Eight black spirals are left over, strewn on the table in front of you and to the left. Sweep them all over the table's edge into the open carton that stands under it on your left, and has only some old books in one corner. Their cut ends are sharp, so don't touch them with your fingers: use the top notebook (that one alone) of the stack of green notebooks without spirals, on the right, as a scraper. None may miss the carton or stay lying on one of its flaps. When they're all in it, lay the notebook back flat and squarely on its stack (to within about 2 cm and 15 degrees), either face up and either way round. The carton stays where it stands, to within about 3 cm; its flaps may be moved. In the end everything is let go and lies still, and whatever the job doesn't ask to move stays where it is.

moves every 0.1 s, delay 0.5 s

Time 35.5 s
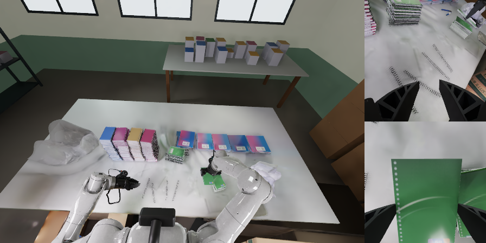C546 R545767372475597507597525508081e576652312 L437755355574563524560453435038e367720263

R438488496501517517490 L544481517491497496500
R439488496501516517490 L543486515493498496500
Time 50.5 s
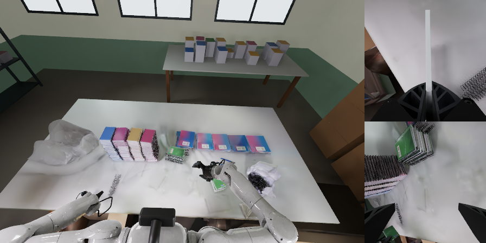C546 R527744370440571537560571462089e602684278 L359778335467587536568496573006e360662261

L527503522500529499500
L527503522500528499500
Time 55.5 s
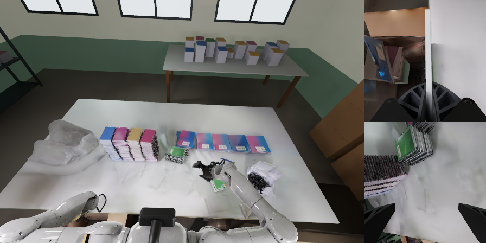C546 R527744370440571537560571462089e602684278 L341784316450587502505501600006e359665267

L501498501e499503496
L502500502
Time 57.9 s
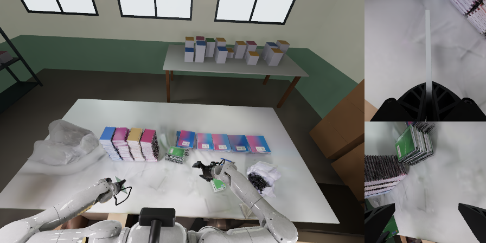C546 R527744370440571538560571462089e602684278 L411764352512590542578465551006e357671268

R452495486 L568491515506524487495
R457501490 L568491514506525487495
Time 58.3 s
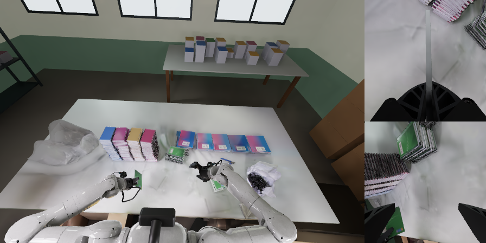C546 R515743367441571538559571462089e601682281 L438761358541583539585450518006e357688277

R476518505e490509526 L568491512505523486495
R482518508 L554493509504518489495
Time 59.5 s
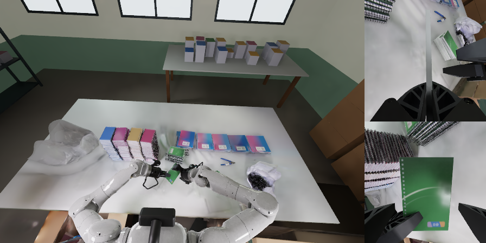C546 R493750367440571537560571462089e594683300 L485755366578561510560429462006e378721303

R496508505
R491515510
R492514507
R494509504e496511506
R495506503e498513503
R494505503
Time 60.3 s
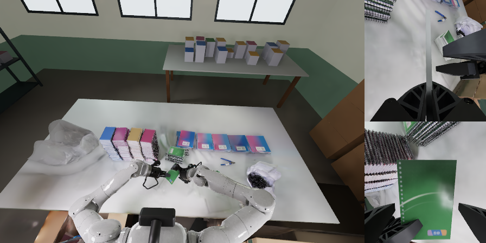C546 R490755370440571537560571463089e592685304 L485755366578561510560429463006e378721303

R500500501500500500488
R501500500500500500488
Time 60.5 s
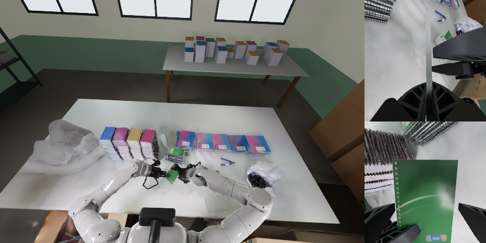C546 R489757371440571537560571462089e591687305 L485755366578561510560429463006e378721303

R501500500500500500488
hold
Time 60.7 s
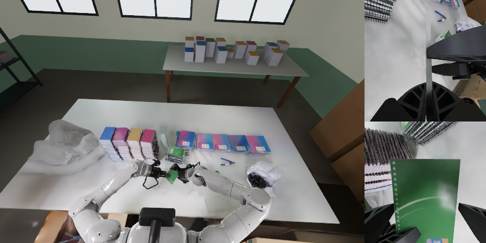C546 R488757371440570537560571463081e591688306 L485755366578561510560429463006e378721303

hold
hold
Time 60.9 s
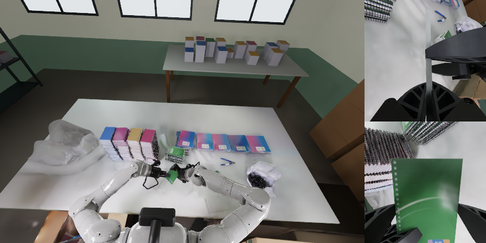C546 R488757371440570537560571463081e591688306 L485755366578561510560429463006e378721303

hold
L500499499500500500523
L500500500500500500523
L499500500500500500517
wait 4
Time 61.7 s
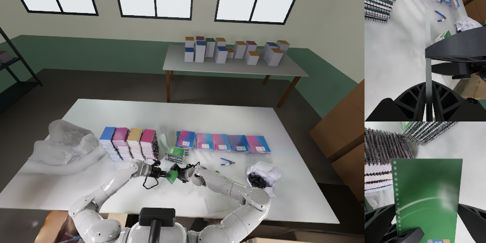C546 R488757371440571537560571463081e591688306 L485755366578561510560429463026e378721303

L491493499
L481486498
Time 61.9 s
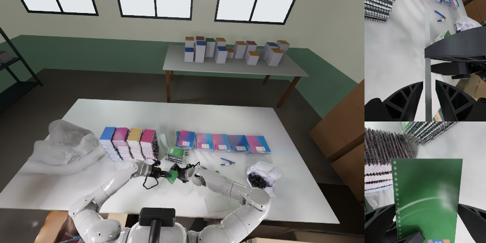C546 R488757371440571537560571463081e591688306 L485755366578561510560429463027e378721303

R509507501 L472479498501500500540
R518514502 L467476497501500500540e474467488
R536520503499497496490e510509483 L458477498500499500540e473462484
R548521503499493493490e510506481 L451479500500499502529
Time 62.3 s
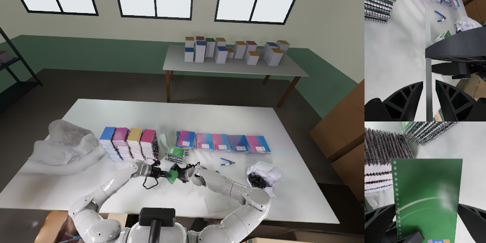C546 R488757371440571537560571463081e591688306 L482753366578561510560429463027e376720302

R559514506499489488490 L458484501501499502517
R563508504499484483490 L468486502501499501506
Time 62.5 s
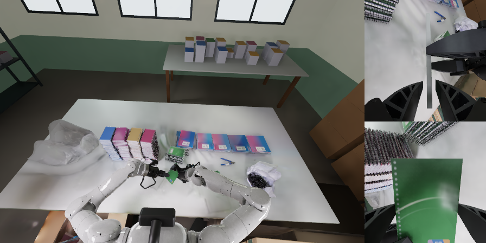C546 R489757371439570537560571463081e591688305 L478750365579561510560429463041e373716301

R564503506499482482490 L482495500
R563504504499482482490 L493500502
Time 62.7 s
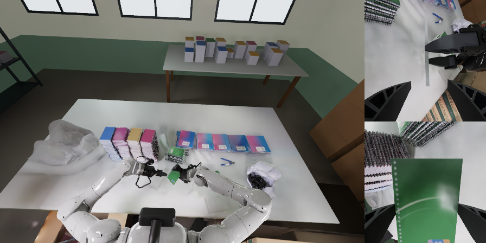C546 R495762370440572534563569465081e593689302 L471745364579560509559428463073e368710297

R563504504499482482490
R562504503499482481490 Le498490501
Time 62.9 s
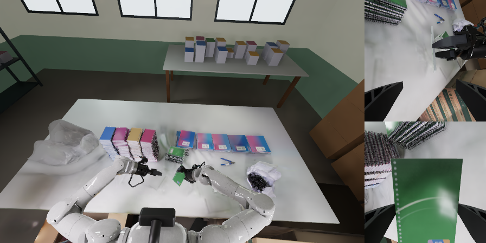C546 R507766370443577528571563470081e595689299 L462741364579561510560429462089e364704294

R561503504499482481490 Le498488501
R559503502498481482490 L498499501
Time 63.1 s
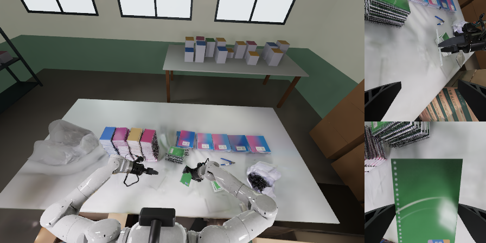C546 R523767371453586518585550484081e595687298 L458739365578561511560430463089e363702292

R560503502498481482490
R571504499497479478490e478448520
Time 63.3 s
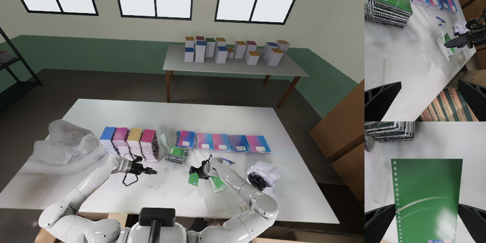C546 R536768371463592511593537496081e595685299 L458739364578561510560429463089e362700292

R564510498498484481490e483471515 L501501498
R541515499499490488490
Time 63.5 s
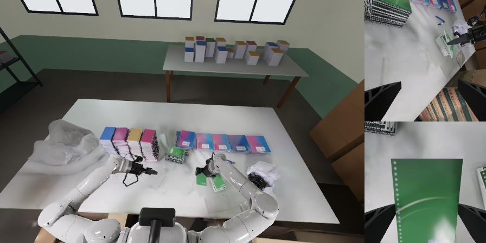C546 R546769371472596507596527507081e594683300 L458740364578562510560430463089e362700292

R518521498498495495490 Le498490501
R505524500 Le498490501
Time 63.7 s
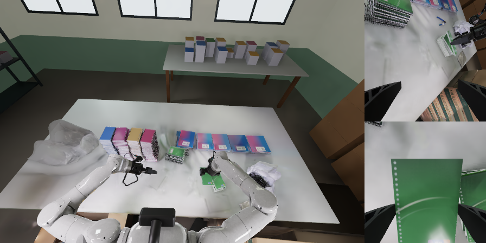C546 R554770372480598504596518519081e591675304 L457739365578562511561430463089e362699292

R500520499e487497515
R500515499e486493514
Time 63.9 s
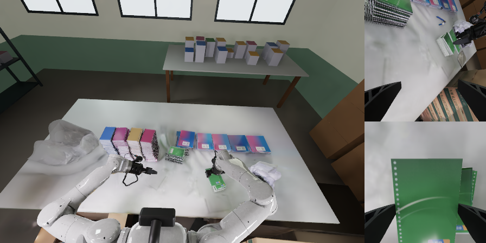C546 R569771372495600501595504532081e588668307 L458739365578562510561430463089e362699292

R502506500
R501502500
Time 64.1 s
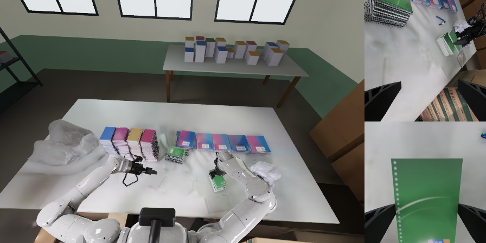C546 R573777372499600500593501536081e586668309 L458740364578561510560429463089e362697292

hold
hold
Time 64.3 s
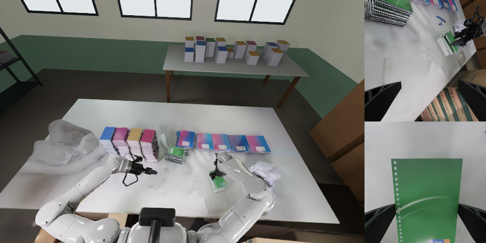C546 R573780372498600500594501535081e584668311 L458739365578562511561430463089e362696292

hold
hold
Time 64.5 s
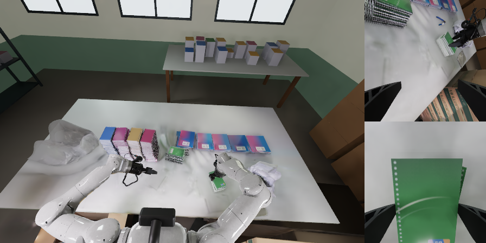C546 R573782372500600500593500536081e583667313 L458739364578562510561430463089e362696292

hold
R500500500500500500514
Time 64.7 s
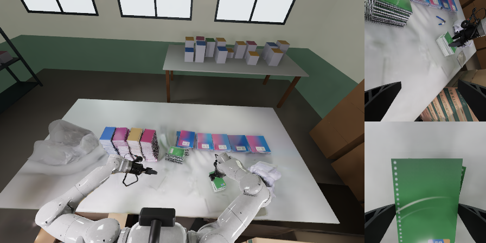C546 R573782372500600500593500536081e582667313 L458739364578562510560430463089e361696292

R500500500500500500509
R500500500500500500507
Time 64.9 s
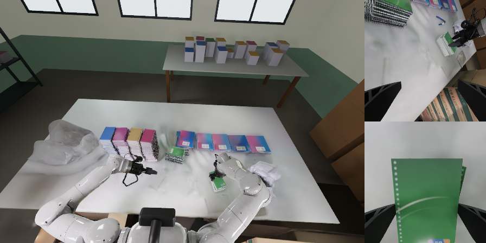C546 R573782372500600500593501536081e582667313 L458739364578562510560430463089e361696292

hold
hold
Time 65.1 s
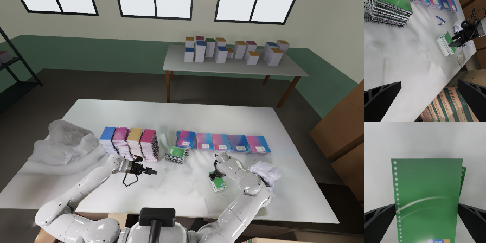C546 R573782372500600500593501536081e582667313 L458739364578562510560430463089e361696292

hold
R500490500
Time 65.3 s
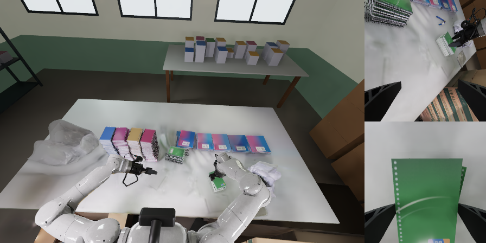C546 R573782372500600500593501536088e582667313 L458739364578562510560430463089e361696292

R500479500
R500465501
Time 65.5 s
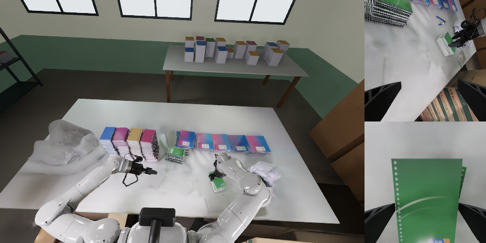C546 R573781372500600499593501536089e582667313 L458739364578562510560430463089e361696292

R501457500e494468490
R500462501e490468493
R502470500
R501486498
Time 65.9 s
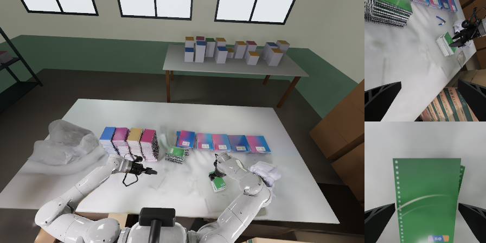C546 R573778372500600499593501536089e583665312 L458739364578562510560430463089e361696292

R501495500e497494499
Re497496501
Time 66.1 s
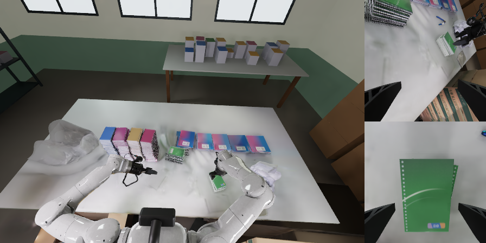C546 R573769372498600499594502535089e582660310 L458739364578562510560430463089e361696292

hold
hold
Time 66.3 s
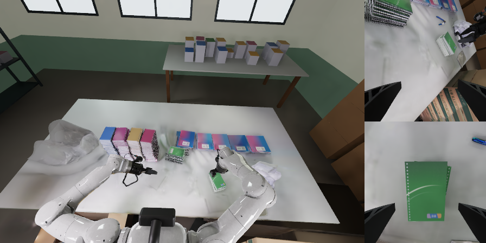C546 R573763372499600499593501535089e581655309 L458739364578562510560430463089e361696292

hold
hold
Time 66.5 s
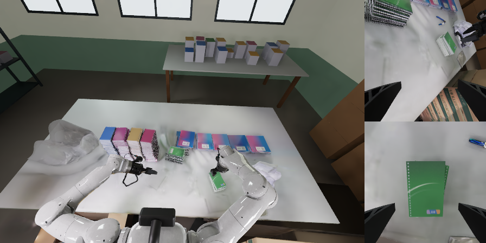C546 R573762372499600500593501536089e580654308 L458739364578562510560430463089e361696292

hold
hold
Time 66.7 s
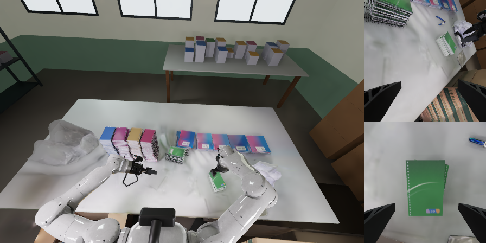C546 R573762372500600500593500536089e580653309 L458739364578562510560430463089e361696292

hold
hold
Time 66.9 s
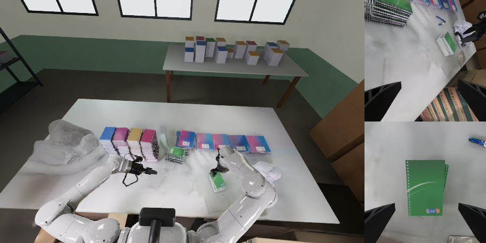C546 R573762372500600500593501536089e580653309 L458739364578562510560430463089e361696292

hold
hold
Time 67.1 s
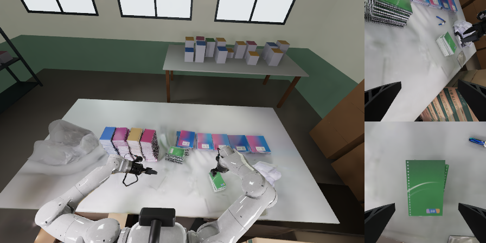C546 R573762372500600500593501536089e580653309 L458739364578562510560430463089e361696292

hold
hold
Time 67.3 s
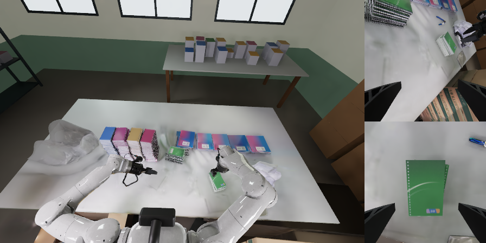C546 R573762372500600500593501536089e580653309 L458739364578562510560430463089e361696292

hold
hold
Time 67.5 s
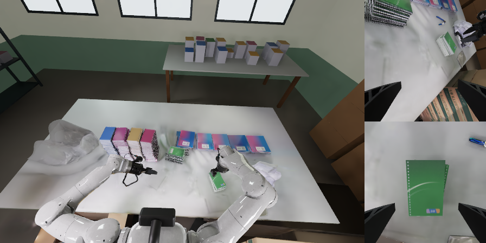C546 R573762372500600500593501536089e580653309 L458739364578562510560430463089e361696292

done
